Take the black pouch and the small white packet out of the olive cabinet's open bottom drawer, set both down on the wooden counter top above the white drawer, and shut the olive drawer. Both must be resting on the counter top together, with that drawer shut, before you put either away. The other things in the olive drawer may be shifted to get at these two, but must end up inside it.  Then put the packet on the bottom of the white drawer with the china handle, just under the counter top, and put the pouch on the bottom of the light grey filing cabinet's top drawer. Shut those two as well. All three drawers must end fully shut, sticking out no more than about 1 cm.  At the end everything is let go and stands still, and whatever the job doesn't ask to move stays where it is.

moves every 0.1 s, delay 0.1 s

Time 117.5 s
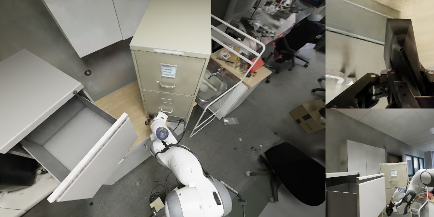C559 R482731369479570568405501469023e527634237

R517439467510498499490
R516435466509499500490
R517431467509499500490
R519423468510499500490
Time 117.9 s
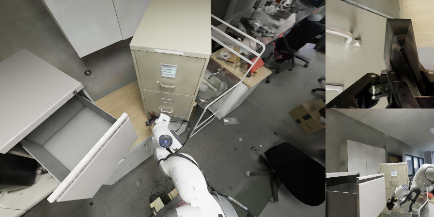C559 R484713364477562575405504468023e528627225

R518416467510499499490
R515437472507499499490
R515438472506499498490
R515437473505499497490
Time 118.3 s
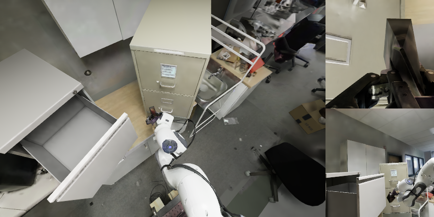C559 R486695360476555580406506467023e531622214

R512428474504499497490
R510421474503500498490
R506419474
R504417477501500498490
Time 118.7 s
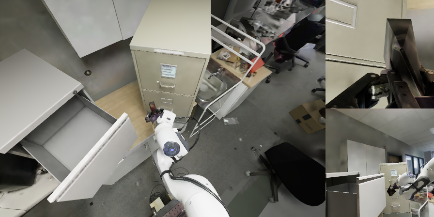C559 R486674356476551583406508468023e537620203

R499418481
R494419485
R484423487497499497490
R476425489496499497490
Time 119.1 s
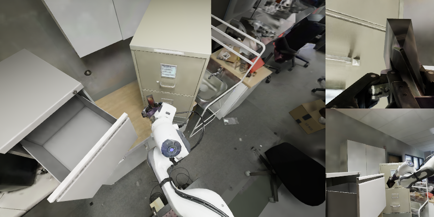C559 R483648353477550583406509469023e541619195

R464431488495499496490
R457435488494498496490
R455449488494498496490
R456461490494498496490
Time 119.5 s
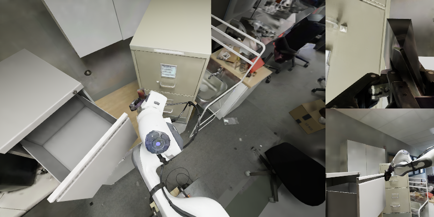C559 R472631349477554581406510467023e539619196

R459471492494499496490
R471481495495500497490
R471484493494500498490
R469486488493500497490
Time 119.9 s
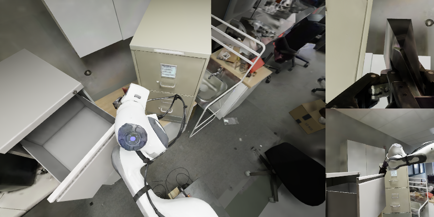C559 R459625347479558579407512465023e534619200

R463485483493499497490
R470486485494499498490
R469489483494499498490
R469492481493499497490
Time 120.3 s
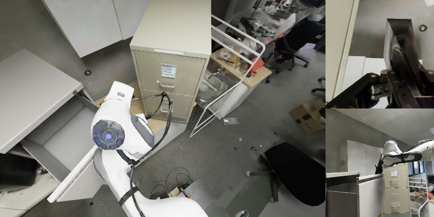C559 R449623343479562576408513464023e529620203

R465493477492498496490
R472493481493498497490
R471495479492498497490
R471498477492498496490
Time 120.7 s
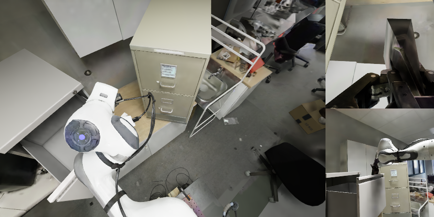C559 R439623338480566572409514462023e525621205

R467499472491497496490
R473498476492497497490
R473500475491496496490
R473503473490496495490
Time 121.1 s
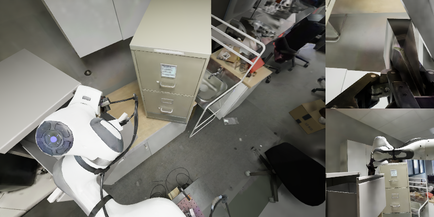C559 R429625332481572567410515459023e519622208

R469505469489495495490
R474502474491495496490
R474504473491494495490
R475507471490493495490
